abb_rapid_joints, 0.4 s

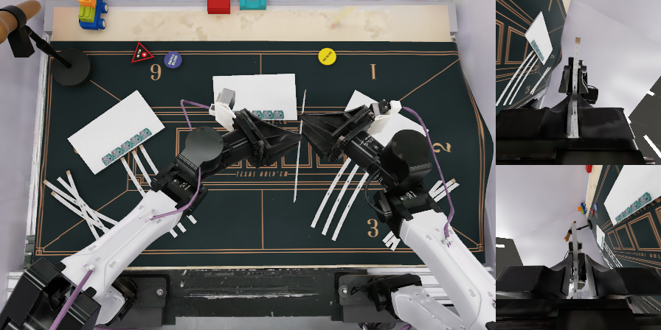R joints 12 82 38 26 -28 97, 369 -110 211, 72 64 -27, -37 3 -93, 30. L joints -37 99 55 31 23 -103, 335 -74 230, 46 -86 -22, 39 -3 92, 9. Camera 209 17 813, 12 -1 -99, -1 -100 1
T_ROB_R: MoveAbsJ [12.1,81.6,38.5,25.8,-28.1,97.5], vmax, fine, tool0;
T_ROB_R: g_MoveTo 29.5;
T_ROB_L: MoveAbsJ [-37.4,99.0,55.4,31.4,22.9,-103.0], vmax, fine, tool0;
T_ROB_L: g_MoveTo 8.7;

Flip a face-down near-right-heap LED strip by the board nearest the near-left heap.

T_ROB_R: MoveAbsJ [11.7,80.7,38.2,24.7,-28.8,97.2], vmax, fine, tool0;
T_ROB_R: g_MoveTo 30.4;
T_ROB_L: MoveAbsJ [-37.4,99.0,55.2,31.1,22.8,-103.0], vmax, fine, tool0;
T_ROB_L: g_MoveTo 1.3;
